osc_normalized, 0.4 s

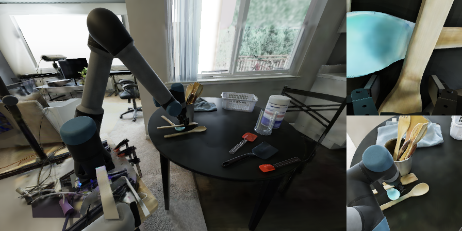R 564 -37 22, 19 0 -98, 20 98 4, 54. Camera 3 -568 496, 59 67 -46, 74 -67 -3

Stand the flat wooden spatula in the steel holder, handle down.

[-0.031, 0.034, 0.009, 0.026, -0.036, -0.233, 0.91]
